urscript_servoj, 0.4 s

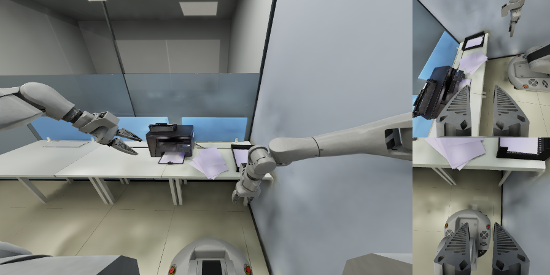R joints 28 -59 -124 -130 147 -13 -62, 270 -161 137, 19 1 -98, 3 -100 -1, 73. L joints 60 88 -5 -91 -27 0 -78, 392 382 401, 41 -48 -77, -90 -9 -42, 73. Base. Camera -120 25 714, 89 0 -46, 0 -100 0
servoj([0.4968, -1.0366, -2.1728, -2.2619, 2.5606, -0.2279, -1.0809]) # right
rq_move(100) # right
servoj([1.0473, 1.5335, -0.0825, -1.5809, -0.4776, 0.0014, -1.3658]) # left
rq_move(99) # left
set_base([0.000, 0.000, 0.0000])

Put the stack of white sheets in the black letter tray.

servoj([0.5294, -1.0340, -2.1867, -2.2619, 2.5706, -0.2200, -1.0842]) # right
rq_move(101) # right
servoj([1.0406, 1.5354, -0.0779, -1.5809, -0.4805, 0.0014, -1.3658]) # left
set_base([0.000, 0.000, 0.0004])
